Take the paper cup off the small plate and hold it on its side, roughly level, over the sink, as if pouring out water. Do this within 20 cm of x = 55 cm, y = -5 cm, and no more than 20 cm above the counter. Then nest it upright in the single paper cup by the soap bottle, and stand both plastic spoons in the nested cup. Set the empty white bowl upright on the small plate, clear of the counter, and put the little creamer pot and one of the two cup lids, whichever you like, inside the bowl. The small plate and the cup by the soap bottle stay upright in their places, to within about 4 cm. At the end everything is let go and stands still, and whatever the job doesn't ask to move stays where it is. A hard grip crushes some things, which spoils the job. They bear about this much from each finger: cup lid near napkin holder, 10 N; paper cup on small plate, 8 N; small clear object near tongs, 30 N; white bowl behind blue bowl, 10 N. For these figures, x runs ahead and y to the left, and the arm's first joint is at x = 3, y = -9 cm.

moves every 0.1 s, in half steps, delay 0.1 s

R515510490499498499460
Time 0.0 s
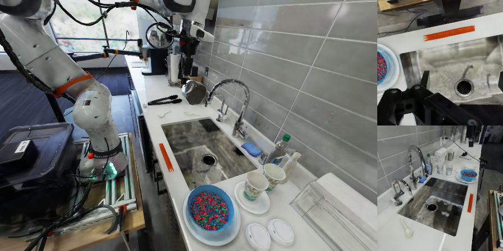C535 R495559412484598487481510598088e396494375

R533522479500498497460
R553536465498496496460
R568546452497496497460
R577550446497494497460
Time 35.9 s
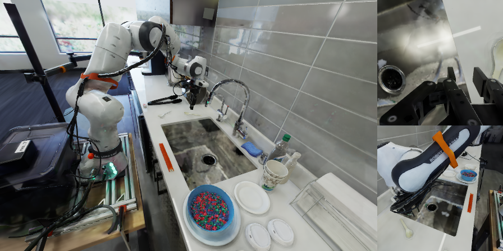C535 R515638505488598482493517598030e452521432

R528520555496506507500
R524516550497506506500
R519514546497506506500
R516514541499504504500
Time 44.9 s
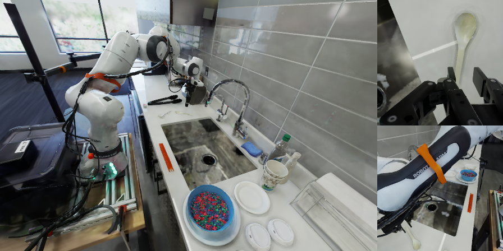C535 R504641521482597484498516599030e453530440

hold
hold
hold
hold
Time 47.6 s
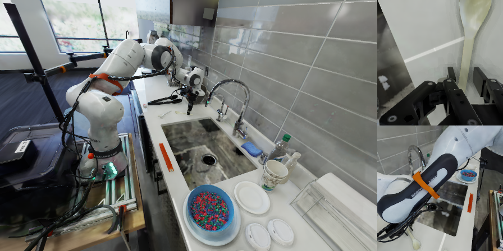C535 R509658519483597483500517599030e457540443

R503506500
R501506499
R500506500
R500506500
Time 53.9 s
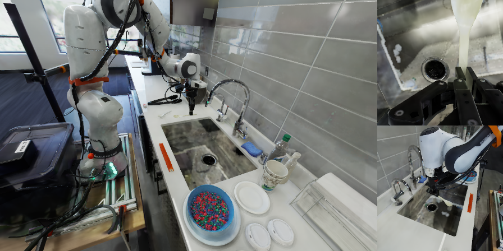C535 R512626461504598482492519598010e437497403

R510468397507496493491
R513468399507496493491
R516470402505498491491
R521472406505498491491
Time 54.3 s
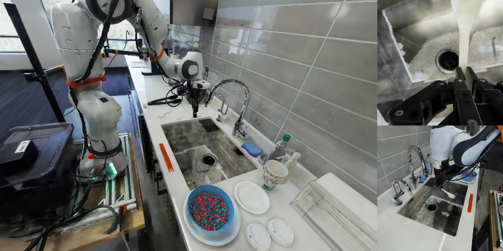C535 R519621446510598483494518598010e434494394

R525474410505500491491
R526474415505500491491
R532476417505500491491
R536476419507500490491
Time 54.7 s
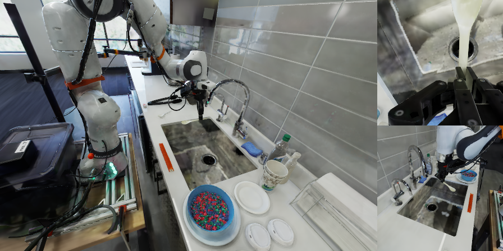C535 R526618436514598484498517599010e432493389

R538478423507500490491
R539480424505502491491
R541480426505502491491
R541480428505502491491
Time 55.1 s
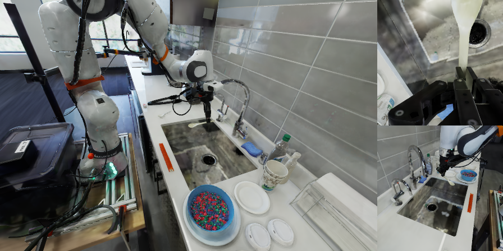C535 R536614424520597485504514599010e432493385

R545478430505502491491
R549476428504502490491
R551476430504502490491
R554476430504502490491
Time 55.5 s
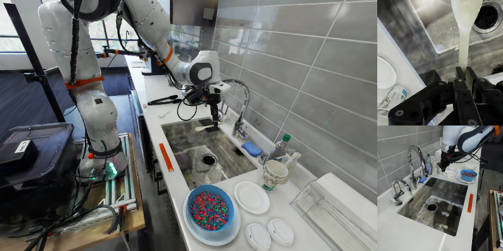C535 R545611413525596487509511599010e432493384

R555478431504502490491
R556482432503502491491
R559484435501502490491
R562486435503504491491
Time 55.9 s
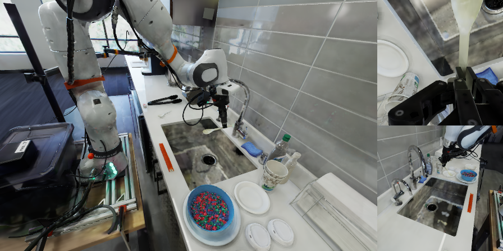C535 R554607403530594487513509599010e433493382

R564488436503504491491
R565490435503504491491
R565490435504504490491
R564490436505504491491
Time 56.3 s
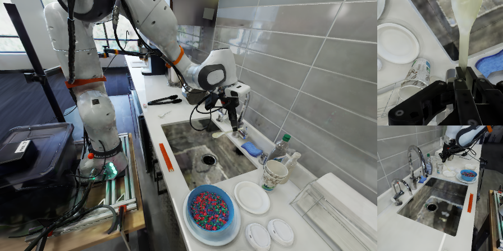C535 R564604393536592487518507598010e437494383

R564490436505504491491
R566488436505504491491
R566488436503504491491
R571490438503504489491
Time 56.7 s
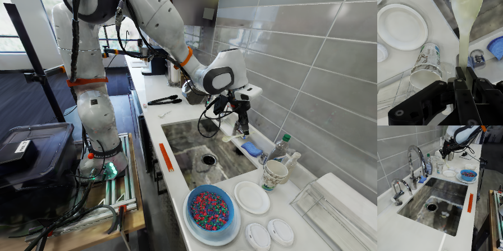C535 R572601384540591487522504598010e441495384

R575490439501504487491
R575492442501502487491
R578494442498502484491
R582496443497502483491
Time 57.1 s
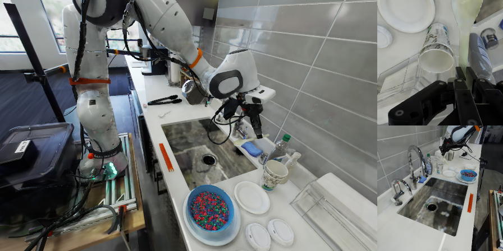C535 R583598375546588487525502597010e446497385

R582496446498500482491
R587498447497500480491
R592498450495498479491
R591500454494498478491
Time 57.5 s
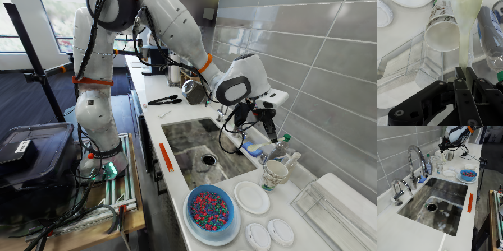C535 R596596366556582484527500596010e455501387

R592502456492498476491
R595504455492498473491
R594504454492498473491
R573536462492498476491
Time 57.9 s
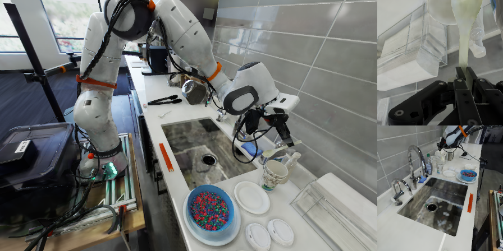C535 R607595362565574482527500596010e463506388

R553566468494498478491
R533578477495498482491
R514590486497500486491
R501590490497500489491
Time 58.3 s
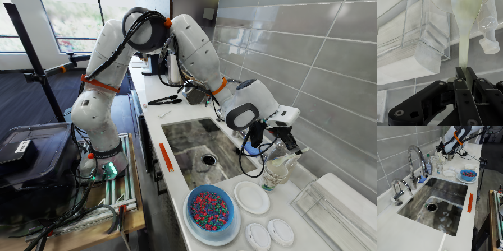C535 R614603358572566480526500597010e472514388

R493582493498500490491
R489562495500502492491
R484552493501502493491
R483544492500504494491
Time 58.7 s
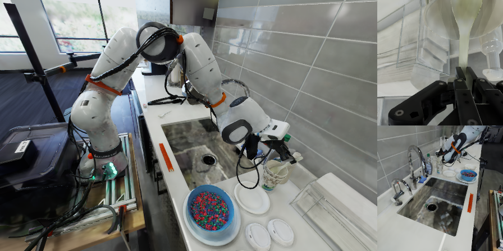C535 R615615359576562480525501597010e478521390

R481538491501504496491
R480534492501504496491
R480530492
R481526493
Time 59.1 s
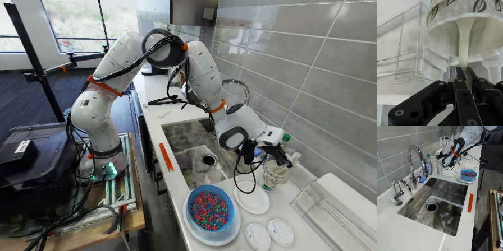C535 R614622359577561480524502597010e481525391

R481522493501504496491
R481520493
R481520493
R483520492
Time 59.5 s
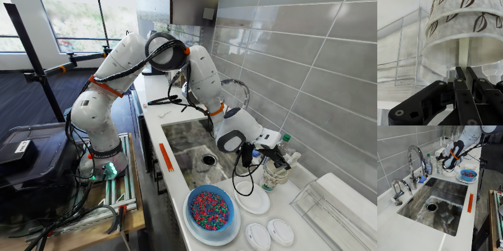C535 R614624359578560479524502597010e483527391

R483512492
R484506490
R486502492
R486500492
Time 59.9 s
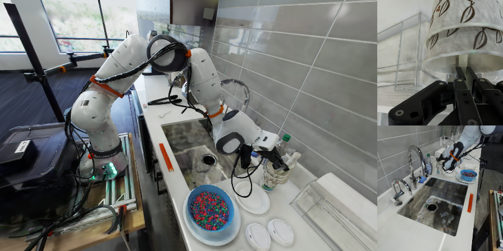C535 R613626359578559479524502597010e483528392

R486500492
R486500492
R486500492
R489500495
R491498497
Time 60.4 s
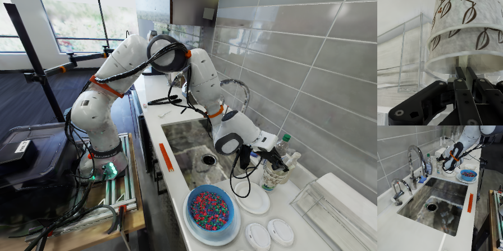C535 R612627358578559478527500596010e483528392

R496496499
R497494500
R497494500
R497494500
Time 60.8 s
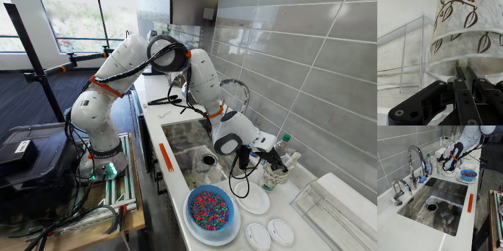C535 R612627358578559478527500596010e483528392

R497496500
hold
hold
hold
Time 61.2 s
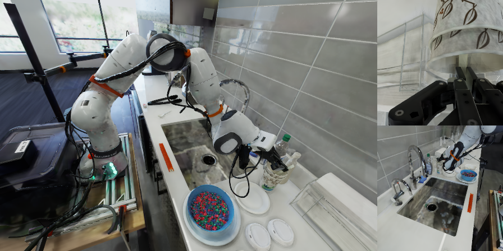C535 R611626358578559479526501597010e483527392

hold
hold
hold
R501502499500500500526
R501500499500500500526
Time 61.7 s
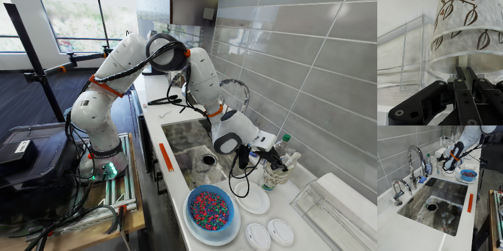C535 R611626358578559479526501597010e483527391

R473480508505500513525
R445462517508500527516
R420450526509498537507
R403440535511496541500
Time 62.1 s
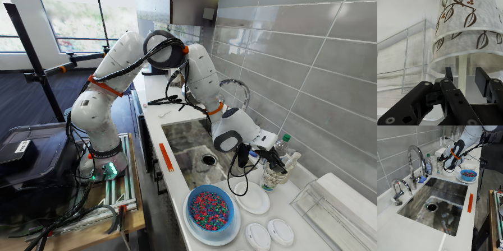C535 R609625358574564479527501596036e480523391

R399444539509494539500
R392462543509492539500
R389480546508490538500
R392494546506488537500
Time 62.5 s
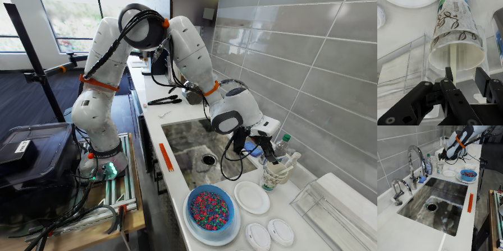C535 R597617363560578484524500597036e467509388

R393502545505488535500
R396504545505488532500
R402504542504488531500
R403504543504488531500
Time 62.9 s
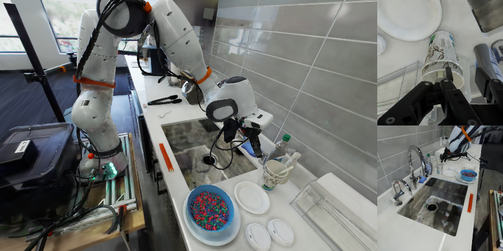C535 R581618372545589492517500599036e456502386

R406502543503488528500
R410502544502490527500
R413504547501490523500
R415506551499492521500
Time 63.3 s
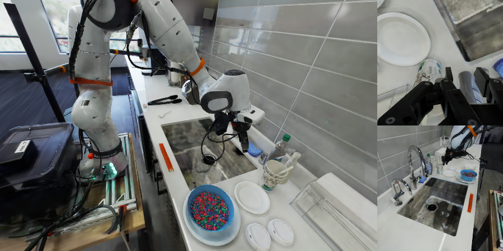C535 R569618379533594497511500599036e449498384

R419506553500492520500
R422508555500494517500
R426506557499496513500
R429508557497498511500
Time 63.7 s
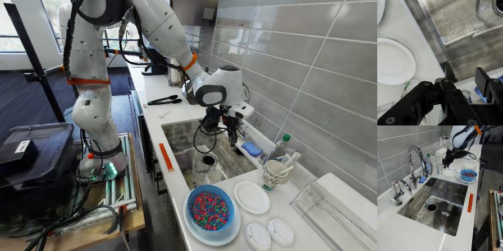C535 R556620390523597500503499600036e442495384

R431508561496500510500
R434508564497500509500
R438508562496500507500
R438508562497500506500
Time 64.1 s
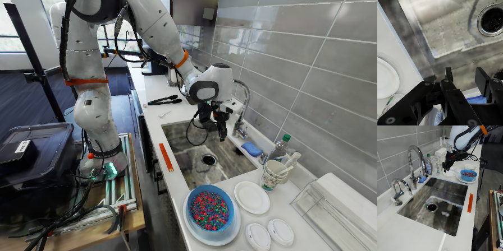C535 R547621400518598501498500600036e438494384

R438508562497502506500
R441508562497502506500
R441508562496502507500
R442508564496502507500
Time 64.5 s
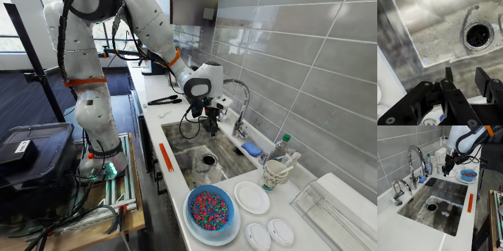C535 R538623411514599501494499600036e434493385

R443508562497502506500
R442510564496502504500
R442510564496502504500
R442510564496502504500
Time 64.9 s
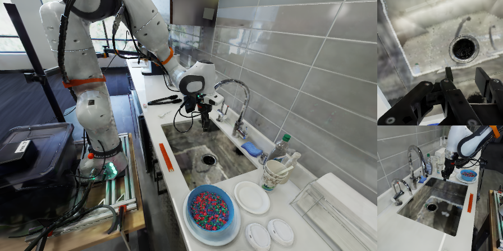C535 R528625423511599502490499600036e432493386

R445508566496500507500
R448508566496500507500
R449508568496500507500
R449510570496500507500
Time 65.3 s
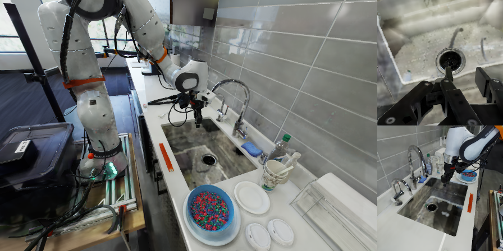C535 R518626435506600501485501599036e430492388

R449512573496500507500
R451514575497500509500
R454516580497498509500
R457518583496498510500
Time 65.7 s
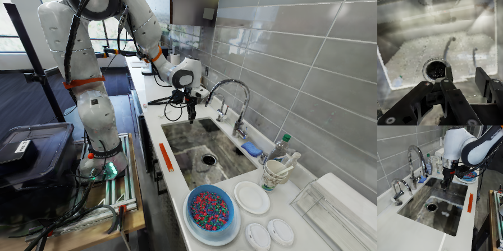C535 R508627445503600500478501598036e429492390

R461520584496498510500
R467522590495496511500
R470524593495494511500
R472524593493494513500
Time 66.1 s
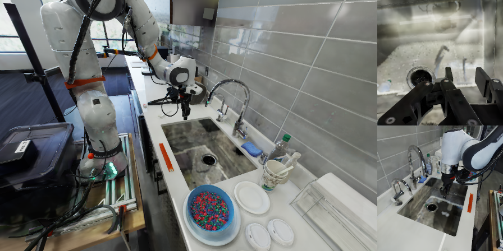C535 R501628455500600498472501596036e430493393

R474526597493494513500
R474528600493492513500
R474528600493492513500
R475530601490490513500
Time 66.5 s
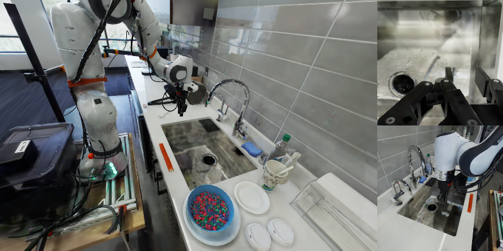C535 R493630467495600496463502593036e433495398

R475530601490490513500
R478530601490488513500
R481530604489488514500
R481532604489486514500
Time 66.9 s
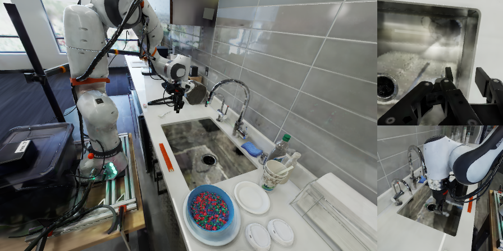C535 R486632480489599492454502589036e437498405

R485534605489484514500
R487536604489482514500
R488538605488480513500
R490538603489478512500
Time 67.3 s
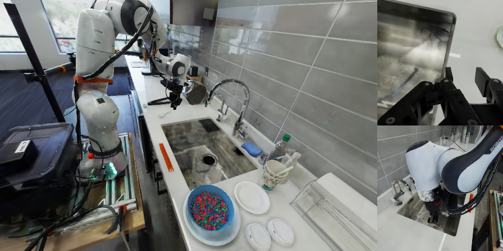C535 R479633495482597486443501582036e443504415

R491538605487478510500
R492540603487478510500
R496540596486480509500
R507538576487486505500
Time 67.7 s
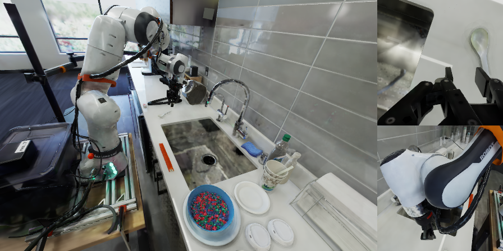C535 R474635506478596481433499574036e447510423

R511538566489488503500
R514536558490490502500
R514534552492492500500
R515532548490494499500
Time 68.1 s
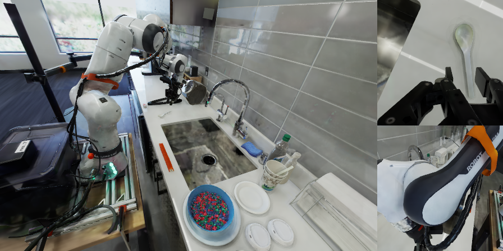C535 R471636515475594477427497569036e450517430

R515532542491496497500
R516532535491496497500
R518532531493498496500
R518530528493498496500
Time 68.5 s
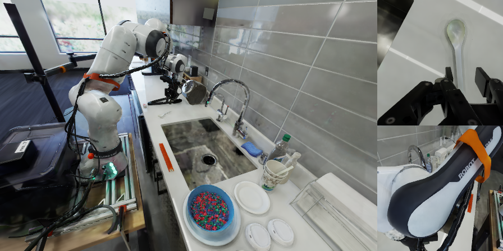C535 R469637520474593475424496565036e451522434

R518530528491498495500
R519530526491498495500
R520530522493500493500
R522530515493502493500
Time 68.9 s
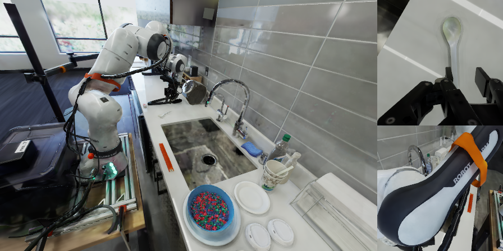C535 R468637522473593473423496563036e451524436

R524528509493502493500
R524526507493502493500
R524526507494504492500
R524526507494504492500
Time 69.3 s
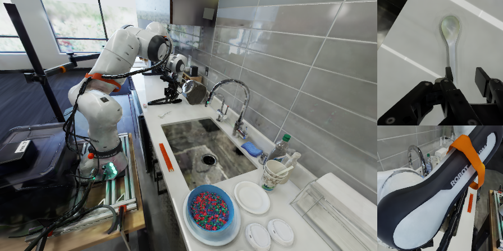C535 R469638523473592473422496563036e452526438

R521524507496504493500
R516518507496504493500
R509510505497504494500
R503500503
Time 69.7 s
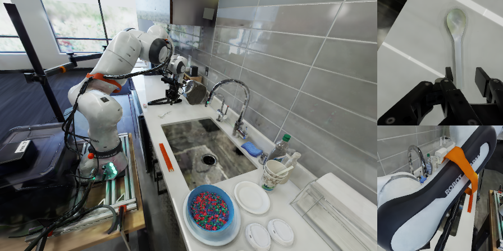C535 R471642524476593471423499563036e452529439

R500494500
R500492497
R501494496
R500496494
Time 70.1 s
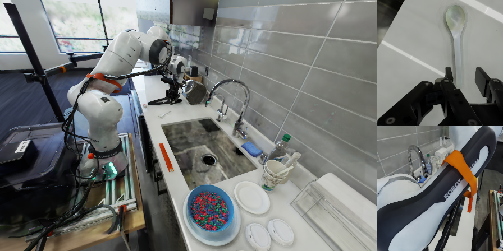C535 R471642524476593471423500564036e452530440

R500496494
R497496494
R497496494
R497496494
R497496494
R497498494
R497500494
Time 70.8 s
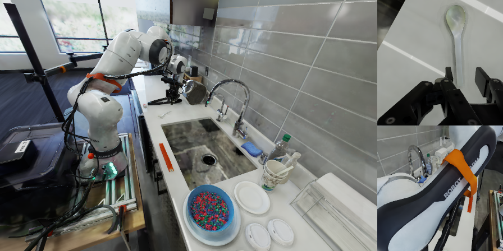C535 R471641524476593471423500564036e452529440

R497500494
hold
hold
hold
